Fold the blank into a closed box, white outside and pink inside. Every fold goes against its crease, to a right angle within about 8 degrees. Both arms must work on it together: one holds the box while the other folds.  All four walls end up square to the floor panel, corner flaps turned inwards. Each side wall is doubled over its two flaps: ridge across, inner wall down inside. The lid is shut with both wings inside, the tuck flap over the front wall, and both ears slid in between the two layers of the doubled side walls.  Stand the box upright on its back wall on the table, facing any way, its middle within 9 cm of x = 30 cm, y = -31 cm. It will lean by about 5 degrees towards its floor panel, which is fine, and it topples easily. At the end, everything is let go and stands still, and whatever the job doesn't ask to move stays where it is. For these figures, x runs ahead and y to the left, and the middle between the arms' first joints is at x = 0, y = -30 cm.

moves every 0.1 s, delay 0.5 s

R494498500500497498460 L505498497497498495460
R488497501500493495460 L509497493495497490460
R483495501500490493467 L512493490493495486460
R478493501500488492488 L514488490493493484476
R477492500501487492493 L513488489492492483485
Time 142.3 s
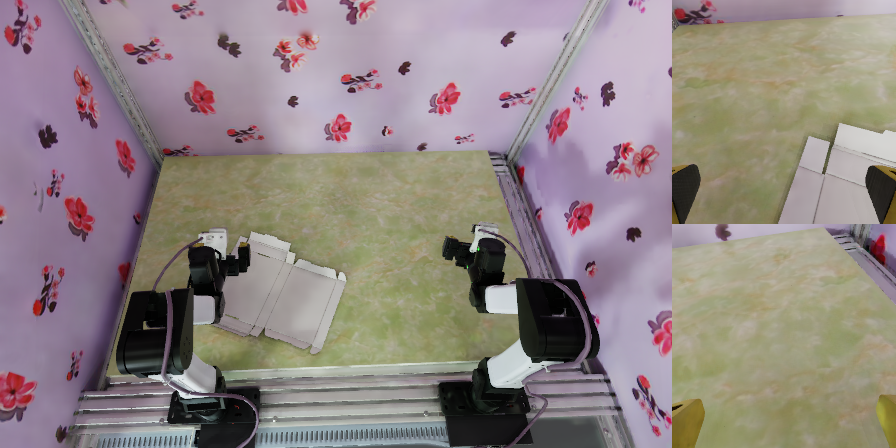C557 R594730389513546588599503484093 L428728383494542591600505504093

R477489500502486492500 L511490489491490483500
R477487500503486491500 L509490488490489484500
R476488499503486491500 L509490487490489484500
R475489498502486491500 L508490485490488485500
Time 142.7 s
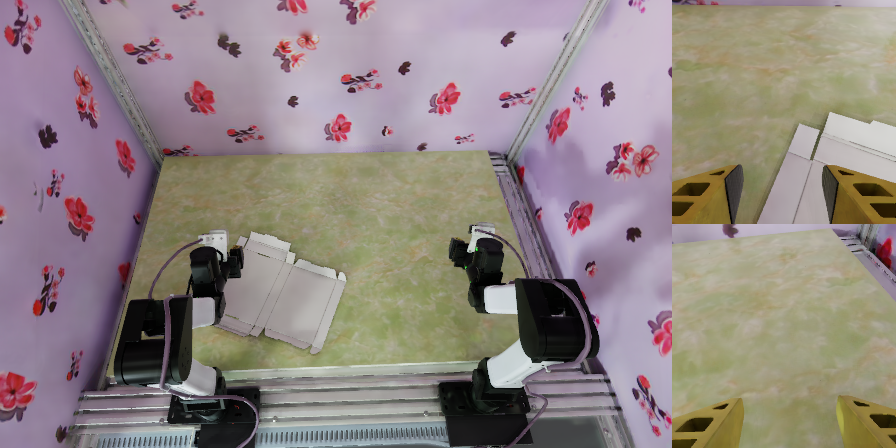C557 R591730389510547588599498490043 L431728380497548588600495506034

R476490498502486491500 L508490484490488485500
R477489497503486491500 L507491482490487486500
R477489497503486491500 L506491482490487487500
R477489496503486491500 L505491481491487488500
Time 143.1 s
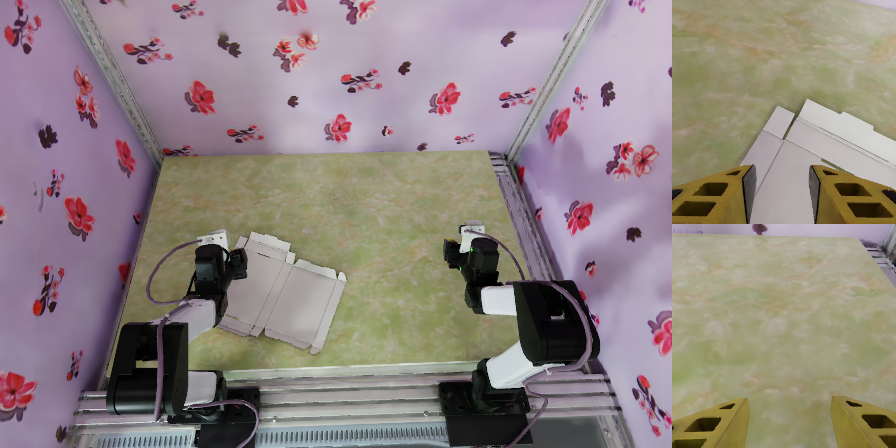C557 R585729389503546589600491501043 L436726376500556583597481513031

R476490495503486492500 L505491480491486488500
R476490495503486492500 L504491479491486489500
R476491495503486492500 L503491479491486489500
R477491494504486491500 L502492479491485490500
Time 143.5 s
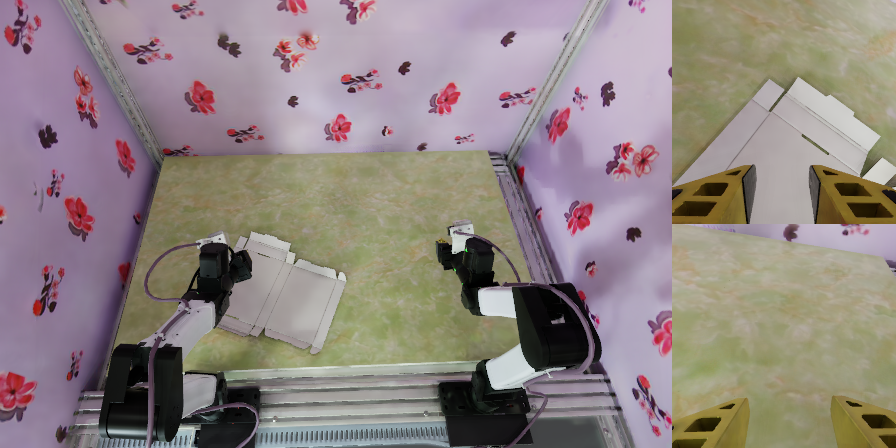C557 R579727388496545589598483513043 L440726370501564577592469524031

R477491494504486491500 L501493477491485491500
R477490493505486492500 L501494476491485492500
R476490493505486492500 L499494475492484492500
R477490493505485492500 L498495475492484493500
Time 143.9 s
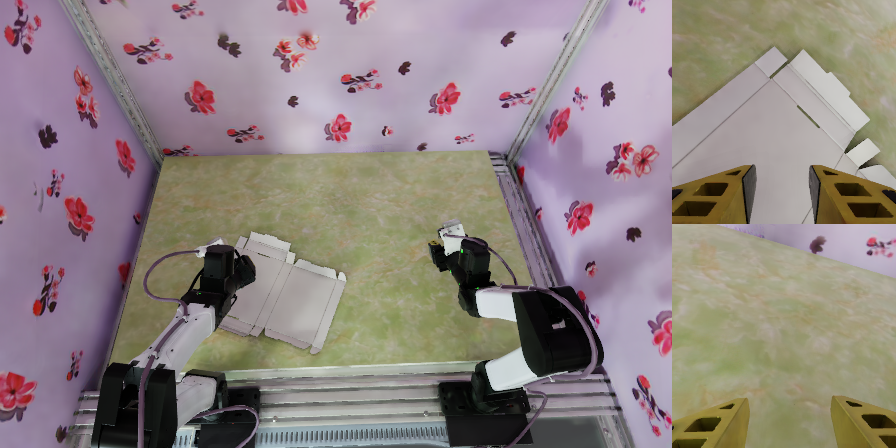C557 R573726387488544589594475524043 L443725363502571570585461537031

R477489493506485492500 L497495475492484493500
R477489492506486492500 L496496474492484494500
R476490492506486492500 L496497474493483495500
R477490492506486493500 L495497474493484496500
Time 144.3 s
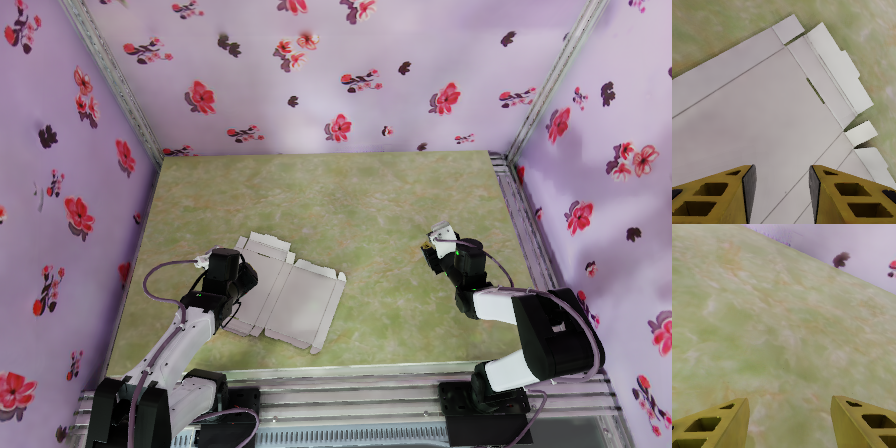C557 R567725386481543588588468535043 L445726356502578563576458550031

R481490493506488494500 L493498477494485497500
R483490493506489495500 L491498479495486498500
R487490494505492496500 L492497486496490500500
R488490495505493497500 L493497487497492501500
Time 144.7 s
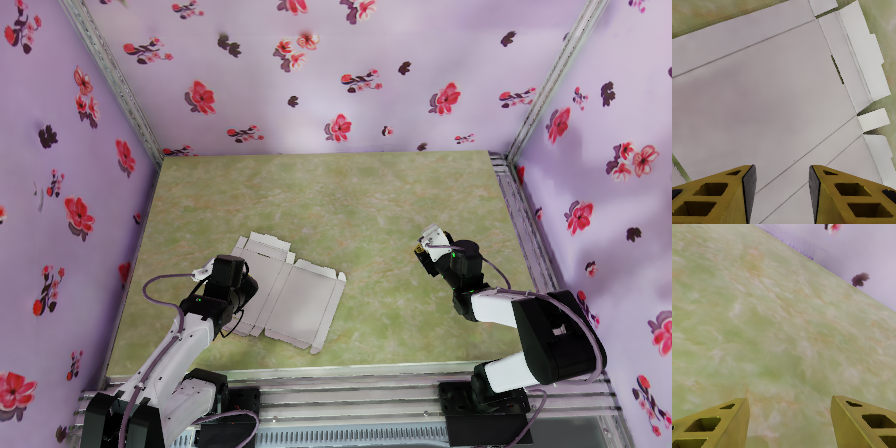C557 R561724384473542587580460544043 L446727349501583556566457562031

R489490496505494498500 L493498488497493501500
R489491495504493498500 L493497488498493501500
R489491495504493498500 L492498488498493501500
R489490495505493498500 L493499487497493502500
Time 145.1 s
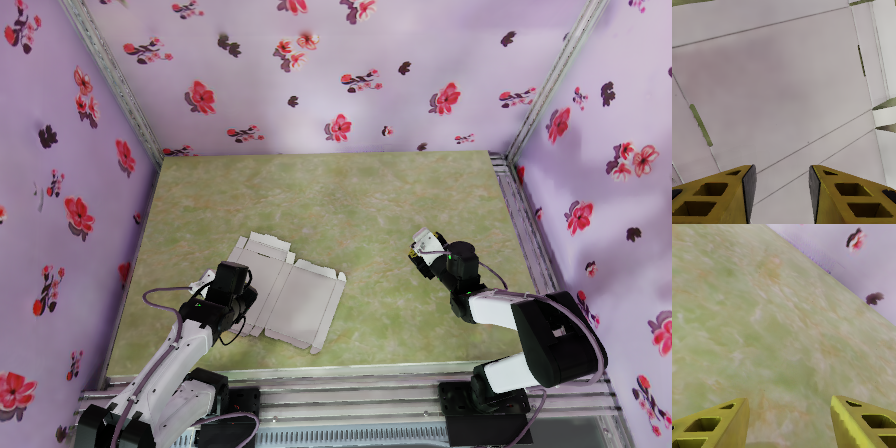C557 R558724382468541585574454550043 L446728343499586552556458571031

R489491495504494498500 L492500486497493502500
R491492496504495499500 L493500488497495503500
R493491497504496500500 L492499491498495503500
R494492497503497500500 L492499493499497503500
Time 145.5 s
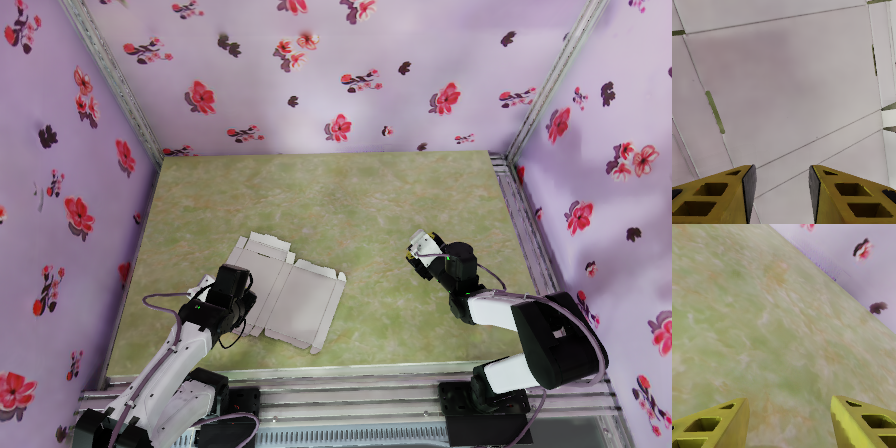C557 R556723382466541585571452552043 L446728341498587550552458574031

R494491498503497501500 L493499495499497503500
R495491498503497501500 L493498495499498503500
R496492498503497501500 L493499495499498503500
R497495499 L494499496499498503500
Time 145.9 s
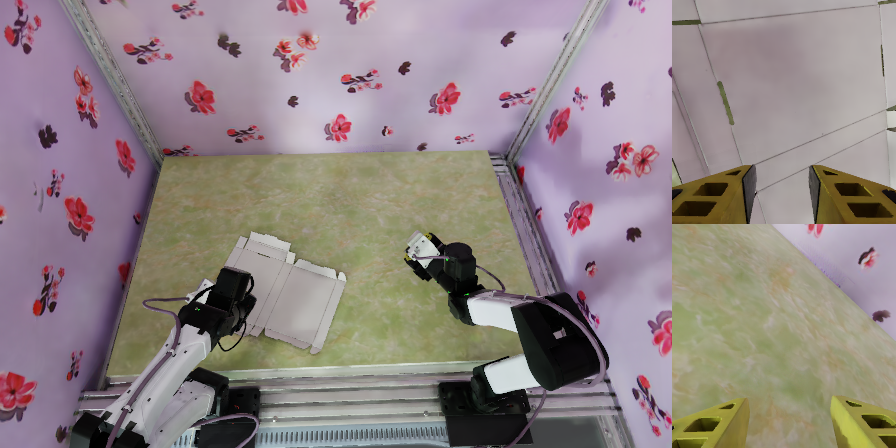C557 R554723381464541584568450553043 L446728339497588548549459577031

R498497500 L496498498
R499498501 L497498499
R500498501 L499498500
R500498501 L501498501
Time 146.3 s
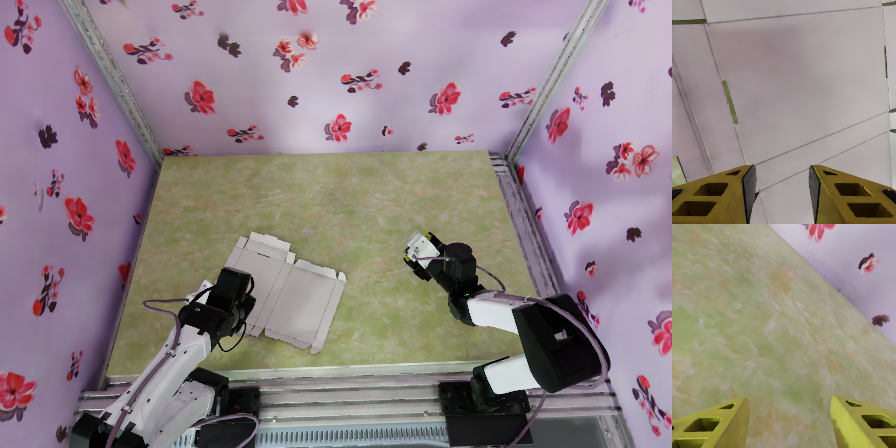C557 R554722381463539584567449554043 L445729338496588547549460578031

R500498501 L501497502
L502497502
L501497502
L501497502
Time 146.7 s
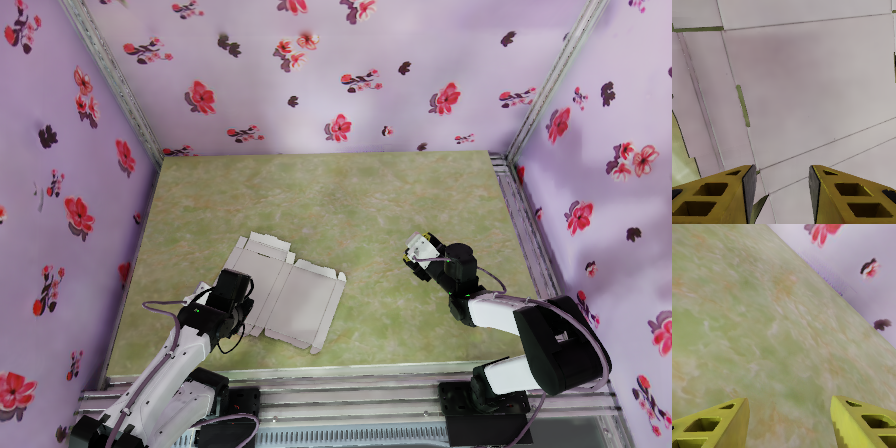C557 R553722380461539584566449555043 L443729337493589546548463579031

L501498502
L501498502
hold
hold
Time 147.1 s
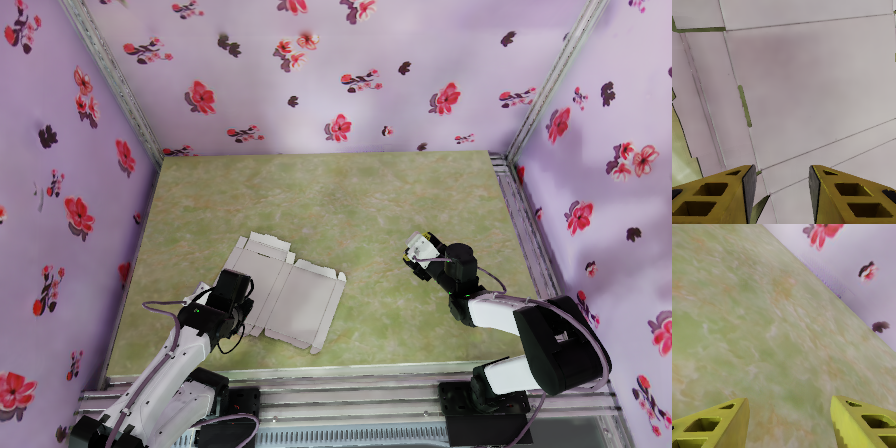C557 R553721380461538584567449554043 L444729337493588546548463579031

R495500498501497497500 L499503492498496499500
R490500495503494495500 L497507482496492498500
R485500492504491494500 L494510474494489498500
R483499491505490493500 L490513469493487498500
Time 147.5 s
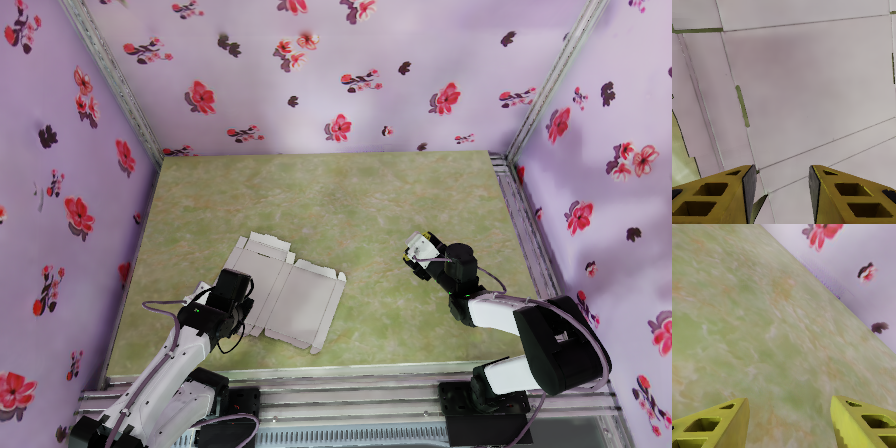C557 R553721381461538584567449554043 L444728337493588547548462579031

R482498491505489493500 L487518465491485500500
R482497491506489493500 L485522462490485501500
R482496491506489493500 L486522469490489502500
R482497490506488493500 L487519477492492503500
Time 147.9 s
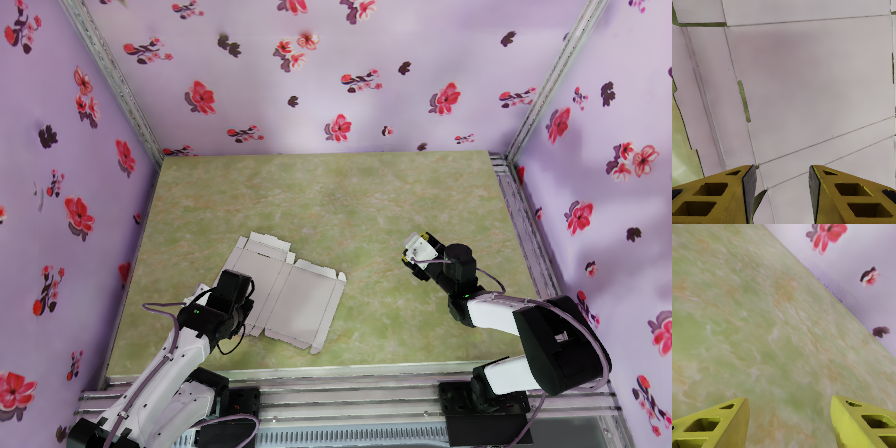C557 R551721379459538583563445556043 L444727335494588547544461581031

R482497490507488494500 L490516485493495503500
R483497490507488494500 L492515488494497503500
R482497489507488494500 L492514489494498503500
R482498489507488494500 L493514489495498503500
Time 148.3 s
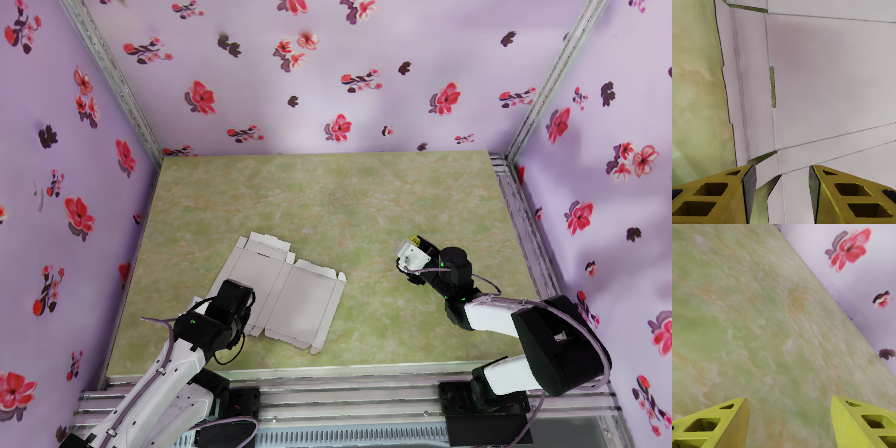C557 R546721376453537580552439559043 L443729328492590543533462586031

R482499488507488494500 L494511491496499503500
R483500488507489494500 L496507494497499502500
R483501488507489494500 L498502498
R484502488507489494500
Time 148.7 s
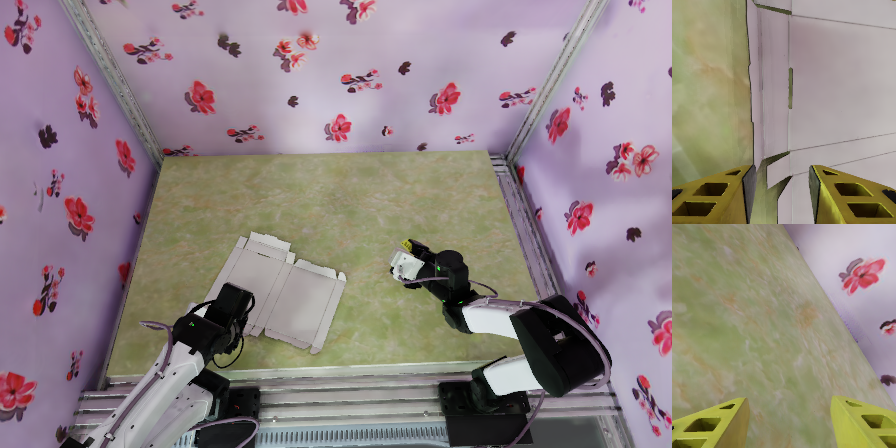C557 R541721373446535576541432561043 L442730327491591541530463588031

R480504484509485492500
R475506480511482490500
R472508475513480489500
R471509473515479489500
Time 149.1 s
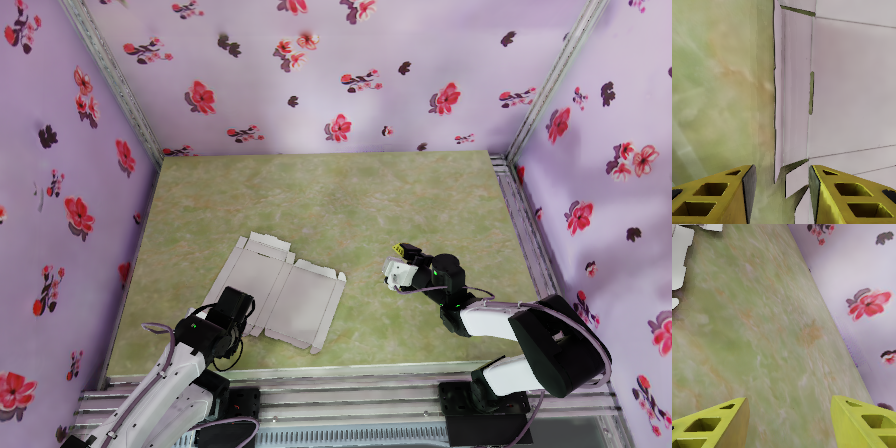C557 R536720370439533572531426559043 L441732325488592538530467589031

R473509472516479490500
R474508472517479491500
R475506472518479492500
R475505471519479493500
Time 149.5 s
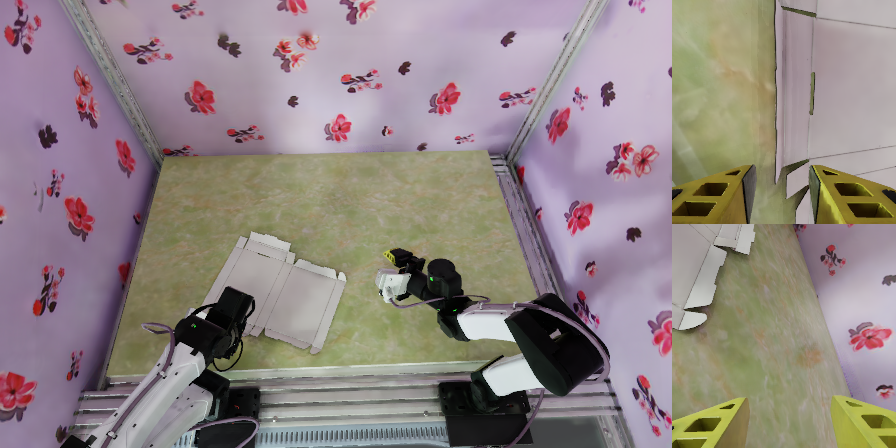C557 R529721364431531565515418555043 L441732325488592538530467590031

R483502480514485495500
R485502481513487496500
R487502482512488497500
R487506480511487496500
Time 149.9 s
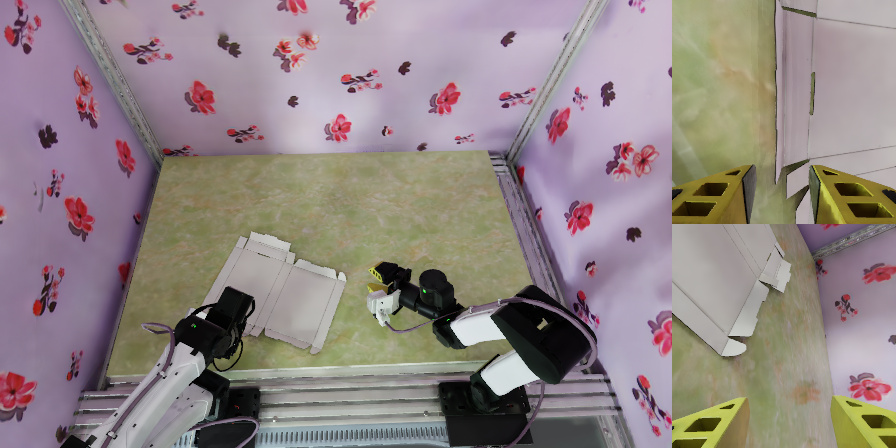C557 R521724355421529554496410543043 L441732324488592538530467590031

R491507486508491496500
R493504488507492497500
R493505489506493498500
R494508488505493498500
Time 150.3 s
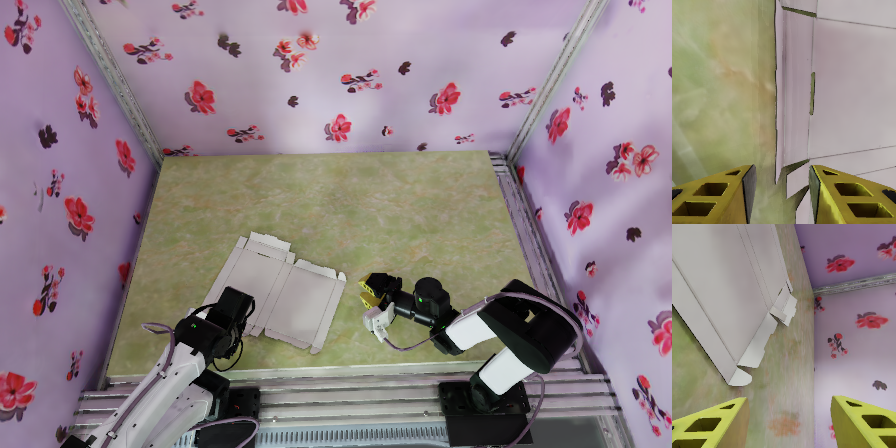C557 R516724348414524545487405527043 L441732324488592538530467590031

R494509488504493497500
R495506489504493498500
R494505489504494498500
R495507489504494498500
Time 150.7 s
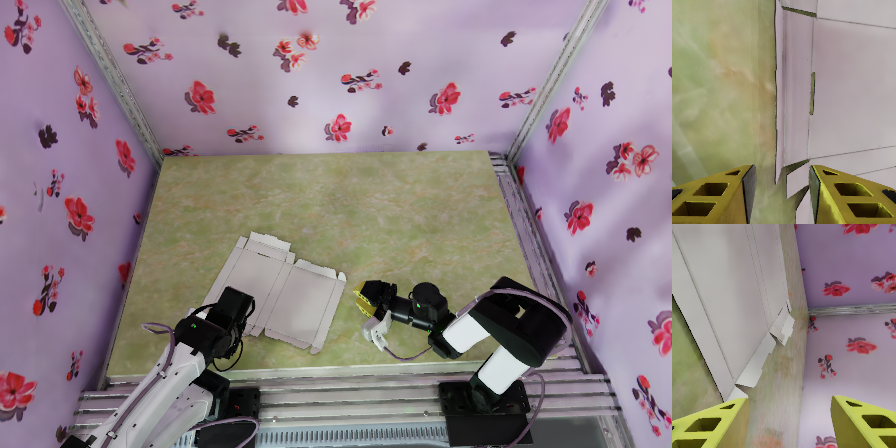C557 R514725344411523540483403517043 L441732324488592538530467590031

R496508491502495498500
R498507495500497498500
R499505497
R499506497
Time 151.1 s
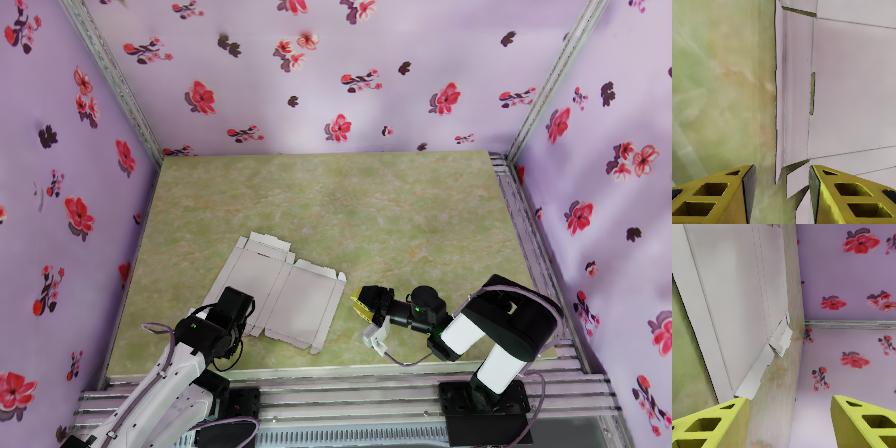C557 R512725342409521536481402511043 L441732324488592538530467590031

R499506497
R499506497
R500505498
R500505498
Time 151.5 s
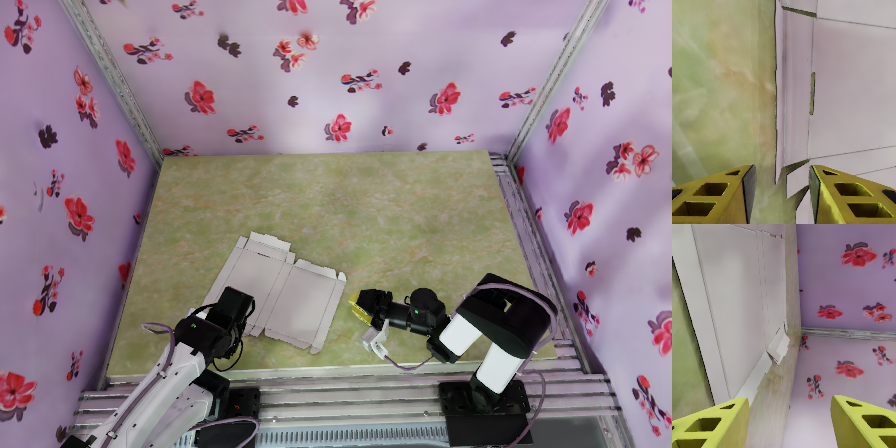C557 R512726340408521534480402508043 L441732324488592538530467590031

R500504499
R500504500
R500504500
R500503500
R500503500
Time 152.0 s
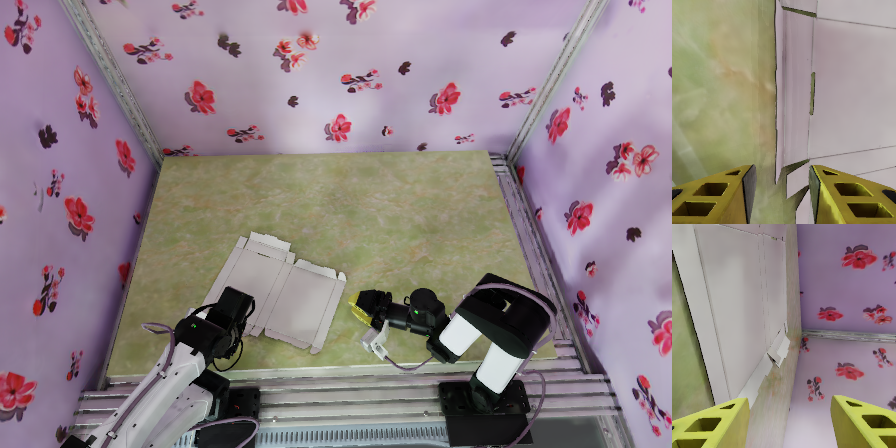C557 R511726340408521533480402508043 L441732324488592538530467590031

hold
hold
L499509500
L498515501
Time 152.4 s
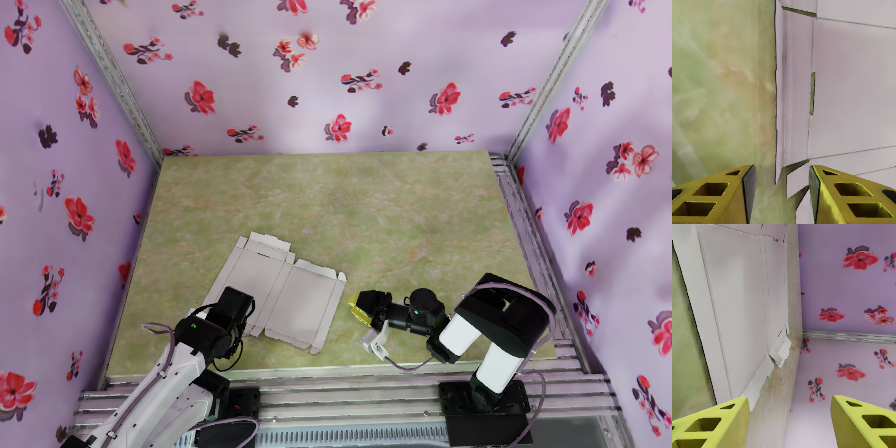C557 R511727339408522533479402508043 L441732324488592538530467590031

L498518500
L498521502
L500519504
L501518506
L502514505501503499500
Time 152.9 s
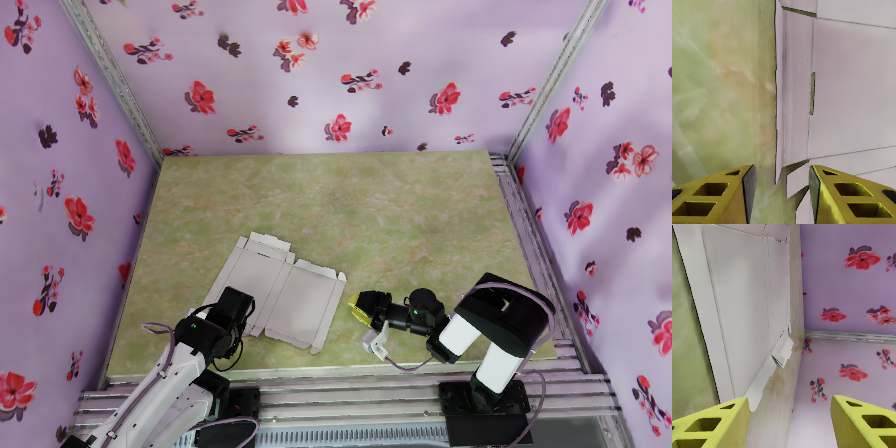C557 R512727339408523532479403509043 L441733324488592538530467590031

L501513505501503499500
L502513505
L502515504
L503516503
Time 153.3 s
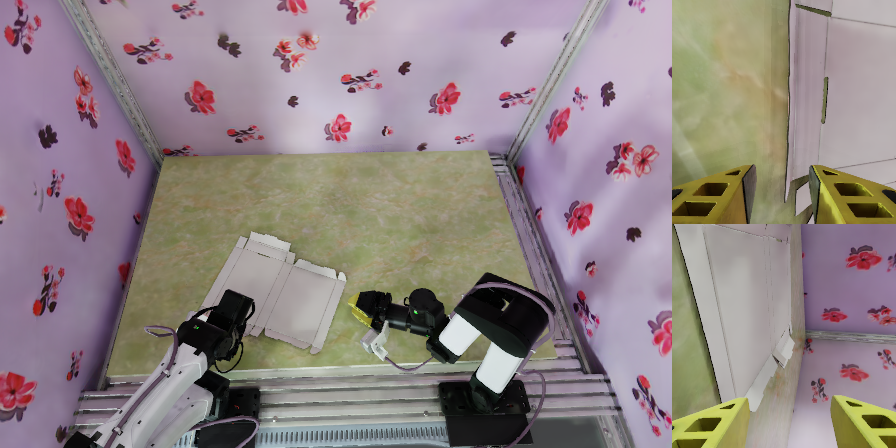C557 R512727339408523532479403509043 L440737324487592537529468590031

L502514502
L503511501
L503509501
L503508500
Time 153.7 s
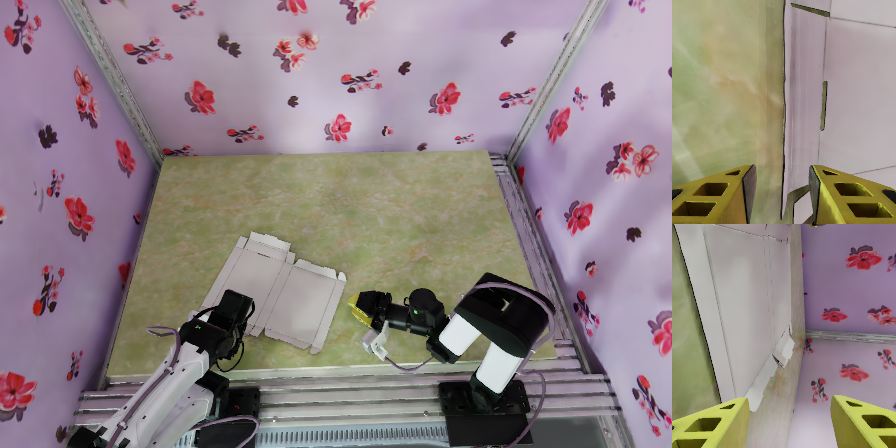C557 R512728339408523532479403509043 L440739326487592538530467590031

L502508499
L502509498
L502507498
L503504499
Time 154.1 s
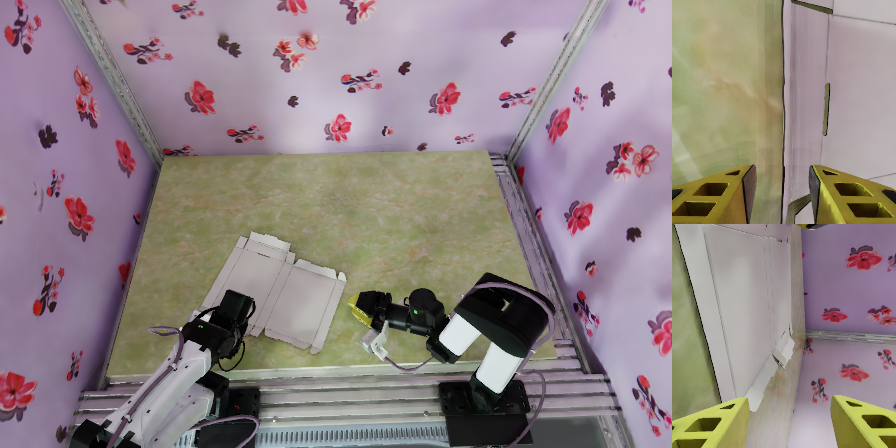C557 R512728339408523532479403509043 L440740327487591538530467589031

L502501500
hold
hold
hold
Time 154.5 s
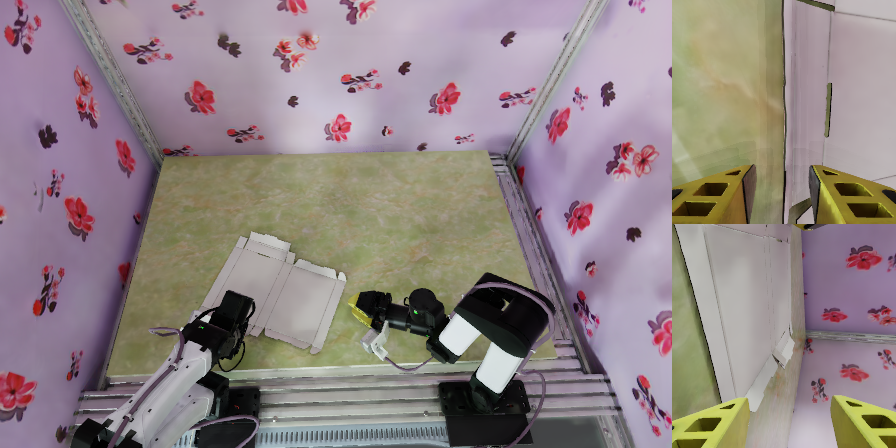C557 R512728339408523532479403509043 L440742326487592538531467589031

hold
hold
L499500500500499500469
L499500500500499500469
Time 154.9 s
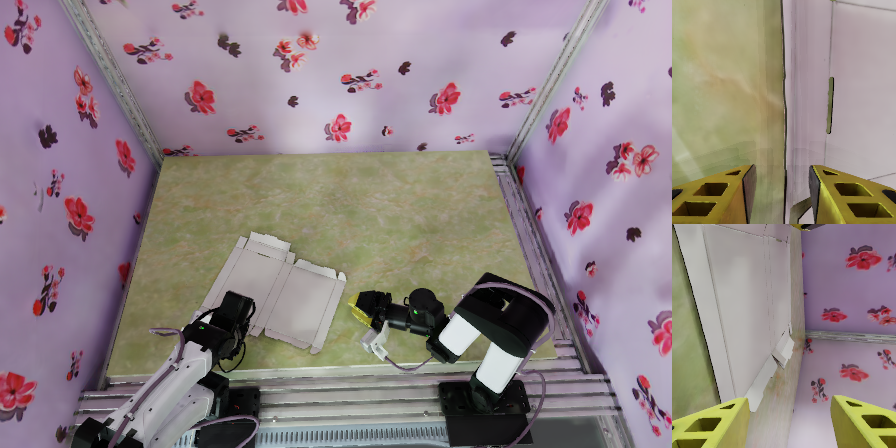C557 R511727339408523532479403509043 L440742327489592538531467589031

L499500500500499500488
hold
hold
hold
hold
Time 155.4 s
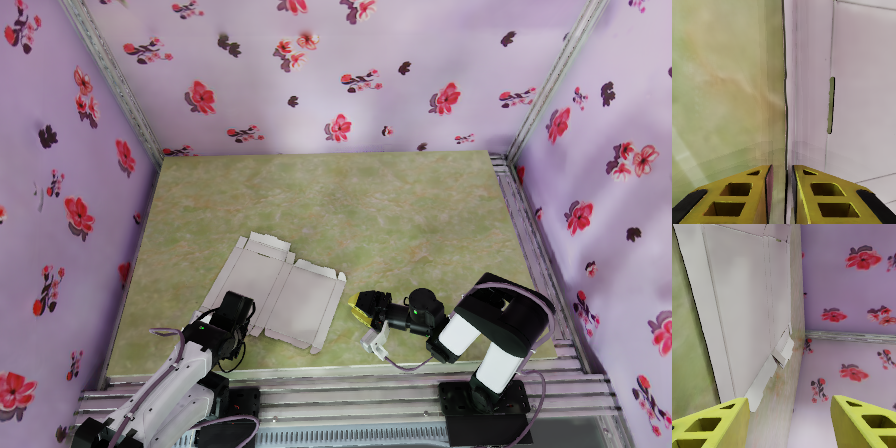C557 R511727339408523532479403509043 L440742327489592538531467589001

hold
hold
hold
R497500500 L500497500499500497500
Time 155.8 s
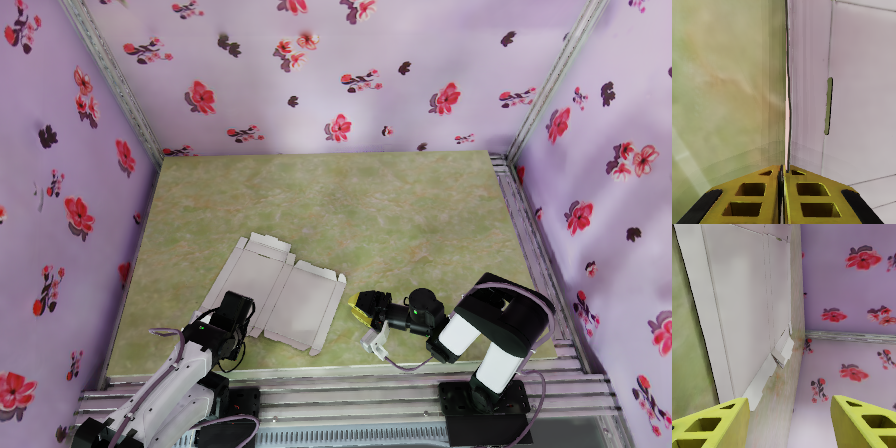C557 R511727339408523532479403509043 L440742327489592538531467589001

R495500500 L499494500498500494500
R492500500 L499492500497501491500
R492499502 L502489500496503489500
R493500502 L505486502496506488500
R494501504500503500500 L507482503497507488500
R497503504499504499500 L508485503498507491500
R496502505499504499500 L508485503499507490500
R495499505500504500500 L507485503498507489500
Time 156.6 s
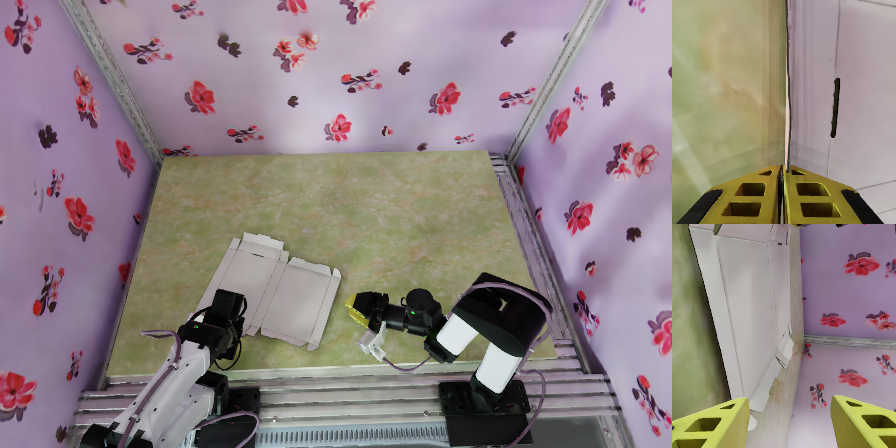C557 R509727338407522530479403508043 L437743326492594534524469592001

R497500505500504500500 L506485504499506491500
R500502505499504499500 L508488504500507494500
R502502505499504499500 L509490503501507496500
R502501505499503500500 L508491503501505497500
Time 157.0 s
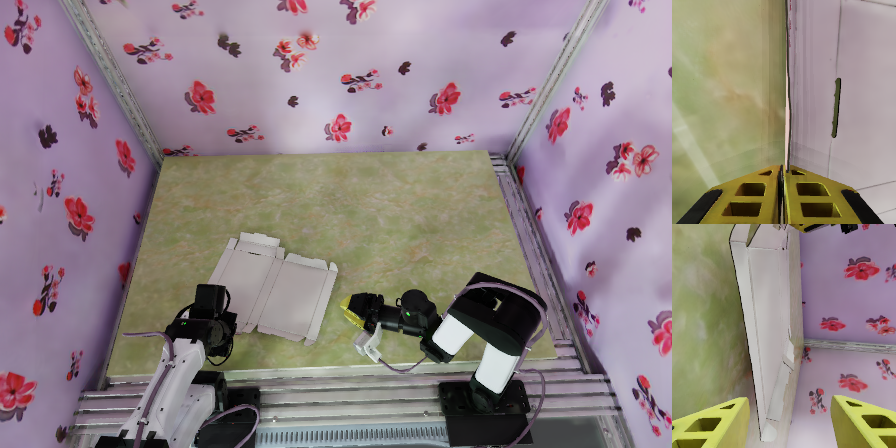C557 R506727338407522530479403508043 L437740326500595532521468592001

R502501504 L506491503501504497500
R502501504 L506491504501504498500
R502500504 L505492504501503498500
R501500503 L503495502
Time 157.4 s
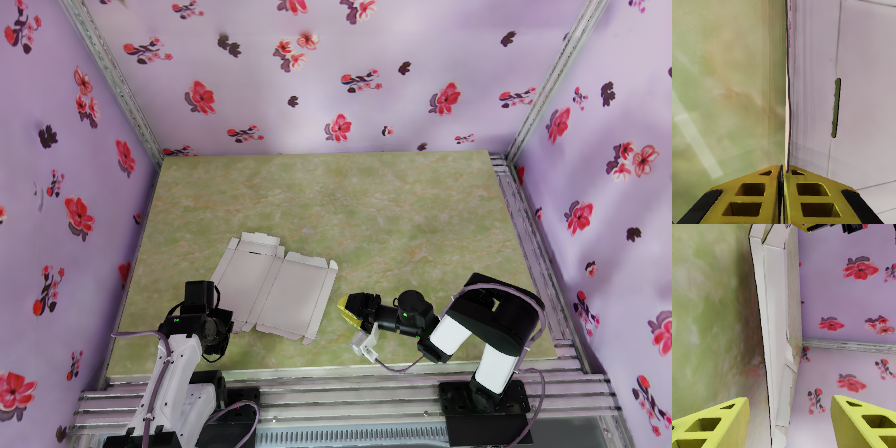C557 R505727338407522530479403507043 L437739326506595531521469593001

R501499502 L502498501
hold
hold
hold
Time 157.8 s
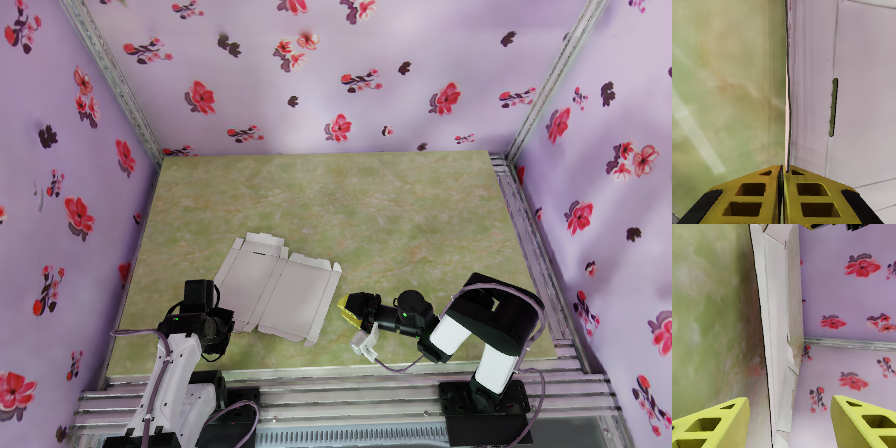C557 R505727338408523531479403508043 L438737327508595531523468592001

hold
R494505503
R487511505
R478511509
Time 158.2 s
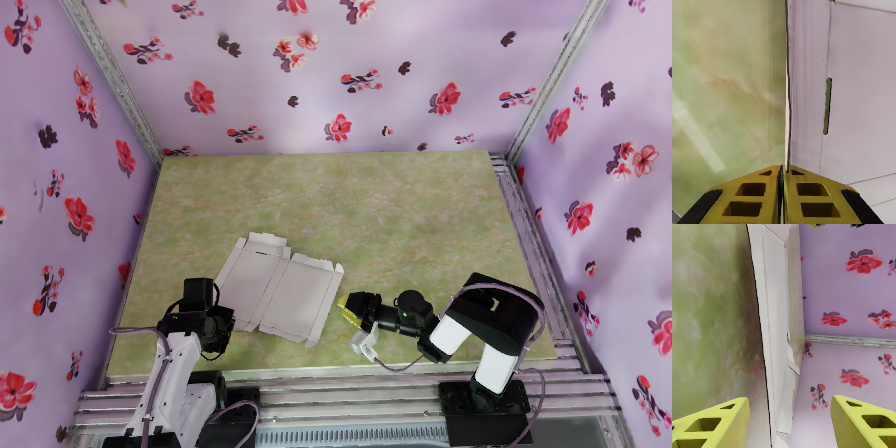C557 R505727339408523532479403509043 L438737327509595531523468592001

R472504509
R471496509503500503500
R475496509503500503500
R481500506
R488504503
R490504501
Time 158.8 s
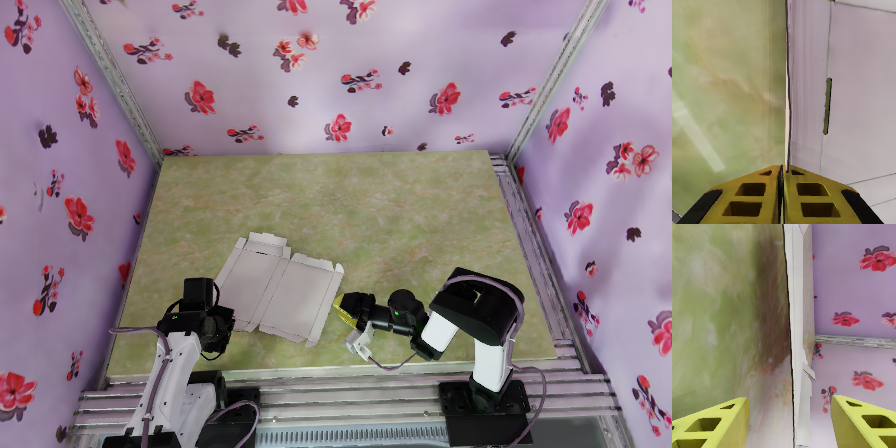C557 R500733341409526532476403511043 L438737327509595531523468592001

R490504501
R490504501
R490505501
R491506500
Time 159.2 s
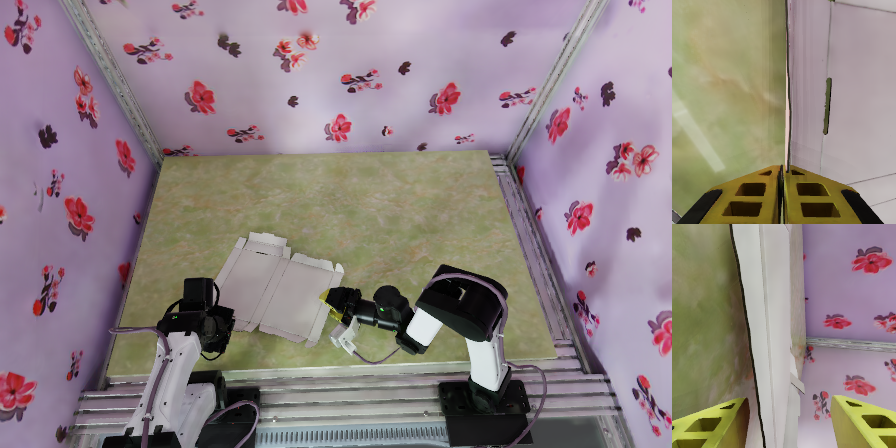C557 R493732344408522533479403508043 L438737327509595531523468592001

R491507500
R492508499
R495508498
R497508497
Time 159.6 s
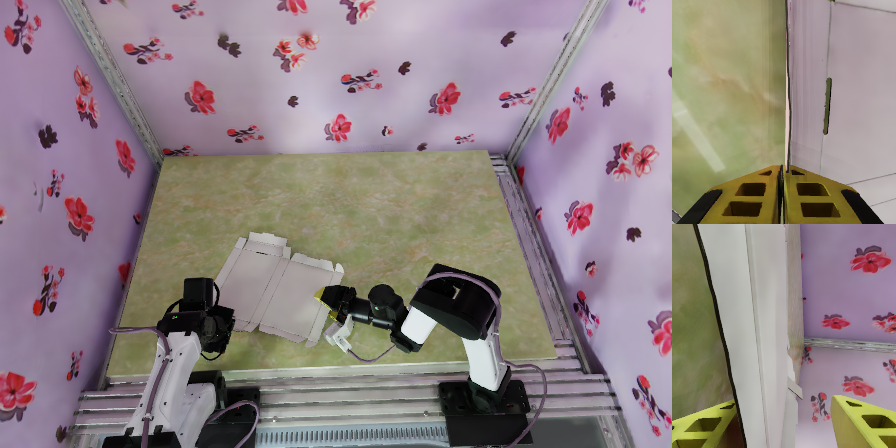C557 R490732345408521533480402507043 L438737327509595531523468592001

R499507496
R499507496
R499506496
R499506496
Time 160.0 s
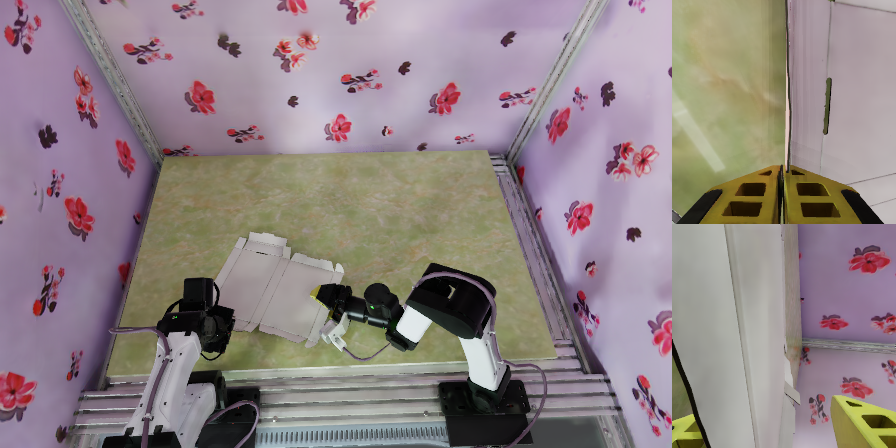C557 R488732346408521533481402507043 L438737327509595531523468592001

R499506497
R500505498
R500503500
hold
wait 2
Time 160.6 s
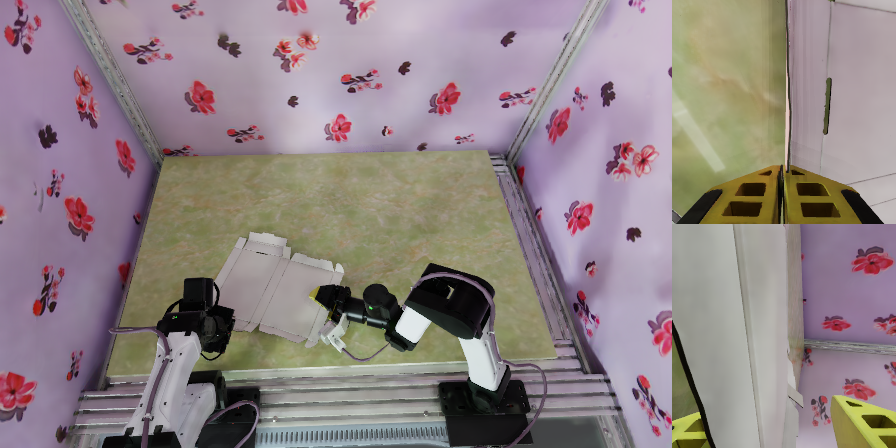C557 R488733345408522533480402508043 L438737327509595531523468592001

hold
R500499500500500500460
R500499500500500500460
R500499500500500500479
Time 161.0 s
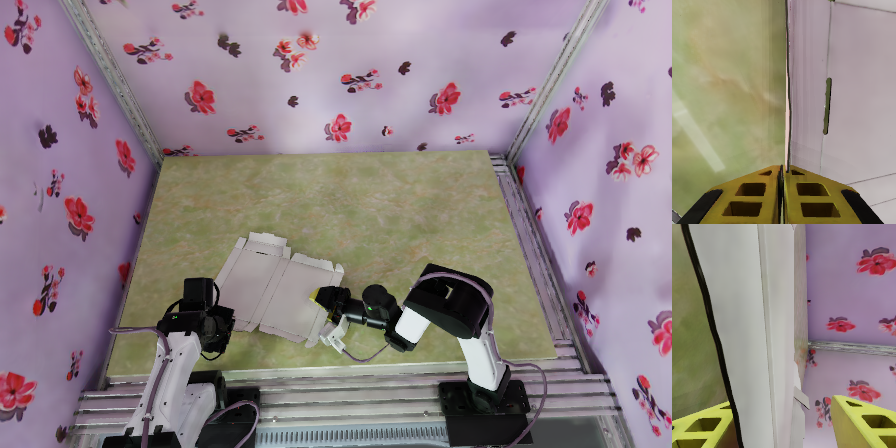C557 R488734345408523532479403508043 L438737327509595531523468592001

hold
hold
hold
hold
hold
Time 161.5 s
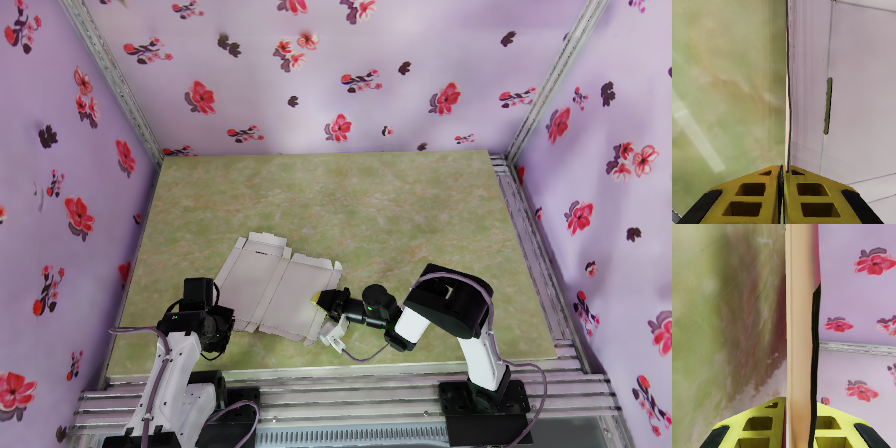C557 R488734345408523532479403508002 L438737327509595531523468592001

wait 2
R505491500499502498499 L503494502503501497500
R509481500498504496499 L506487505505502493500
R514471501497506493499 L511481509508503489500
R518465502497508492499 L514477512510504486500
R520464503496509491499 L516476515512504484500
R522468503494510489499 L517475517513504482500
R522471504493511487499 L517475519513503481500
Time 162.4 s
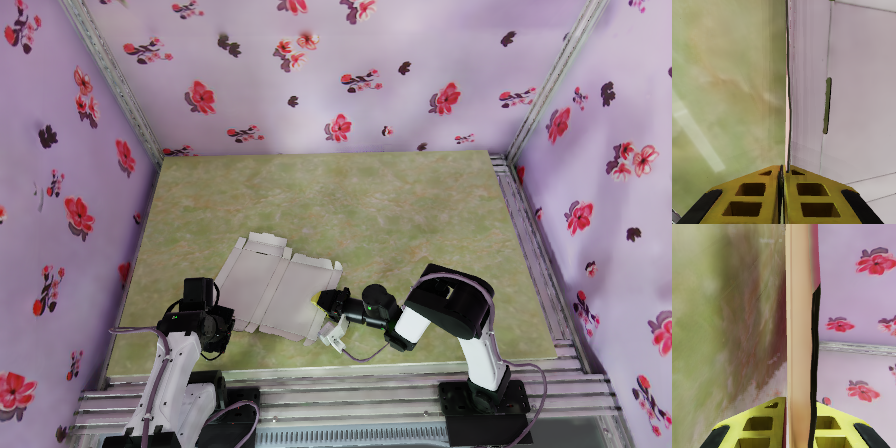C557 R488732345409525533477403509002 L439736327511594531523467592001

R520467507493511487499 L517473523515502481500
R520468510493512487499 L517477527516502480500
R521472512492513486499 L518481531516501479500
R522476513491514486499 L519484533515500478500
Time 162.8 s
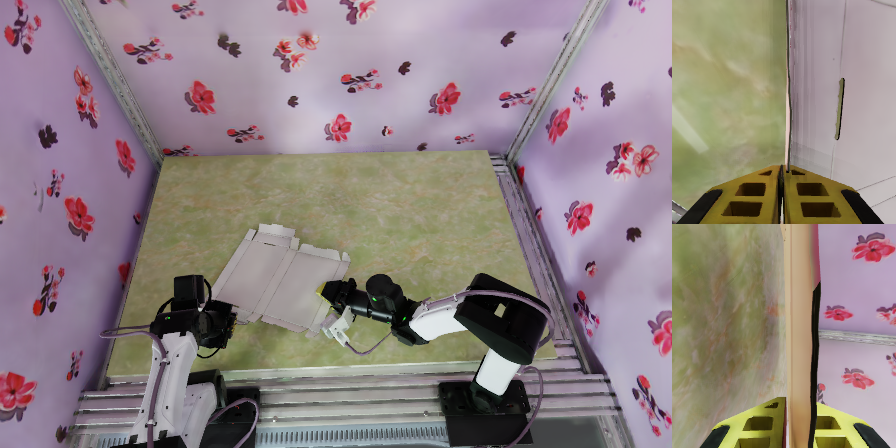C557 R493719346413532538471405514002 L444730331528588538518456588001

R522479513491514486499 L521488533514499476500
R522480514490513487499 L522490532512498474500
R522479516491513488499 L522489532511497474500
R522477519491513489499 L520489532510496476500
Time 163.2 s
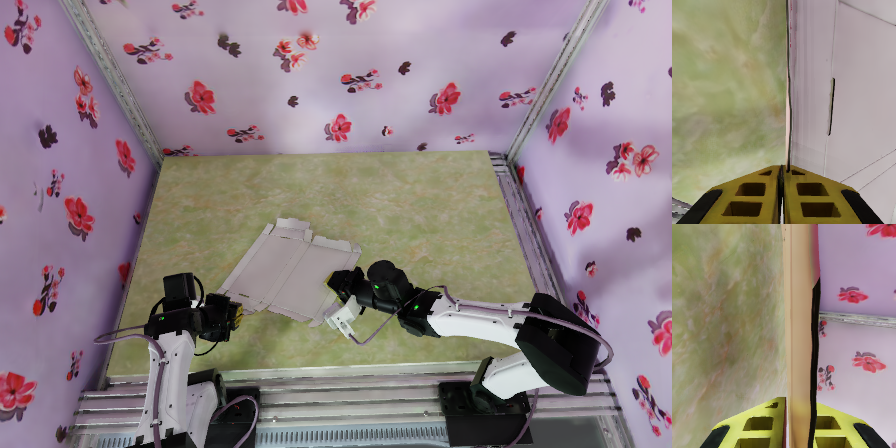C557 R497708348422544544462410522002 L448723336544576548510443581001

R520478520492512489499 L519490532510495478500
R517482520492511490499 L515491531509494481500
R516485519492510491499 L512490531508493483500
R514488517492509493499 L510489529507493485500
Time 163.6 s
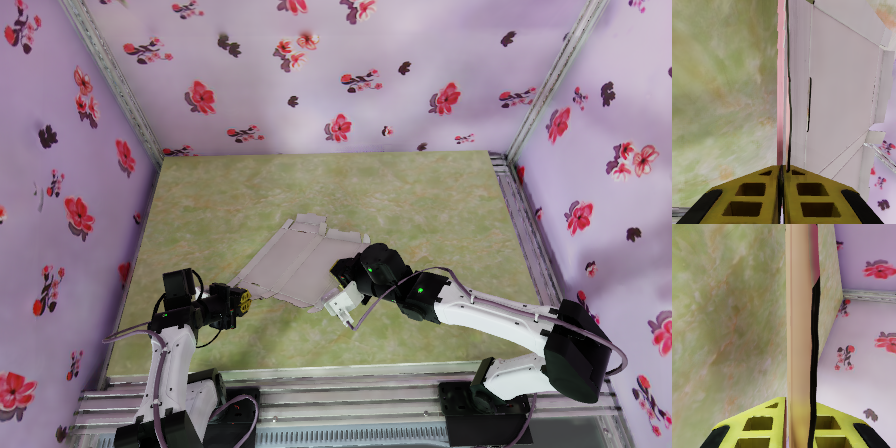C557 R502701351434558548454418535002 L454721345559559555494436576001

R513488516493508494499 L508490526506492487500
R509492511496506496499 L504492518506494492500
R506495506498503498499 L500494511506495496500
R504498504 L498495506505496499500
